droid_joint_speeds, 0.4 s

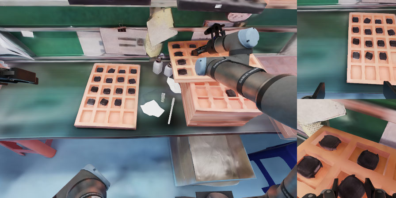R joints -86 -117 -96 -14 107 -18, 774 -308 225, 63 34 -70, 48 -88 0, 45. L joints -43 -53 -111 -85 70 42, 378 371 428, 49 0 -87, 1 -100 0, 88. Camera 83 1 774, 54 -3 -84, -3 -100 2

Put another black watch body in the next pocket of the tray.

[0.00, 0.02, 0.02, -0.04, 0.00, 0.00, 0.48, 0.00, 0.00, 0.00, 0.00, 0.00, 0.00, 0.00]
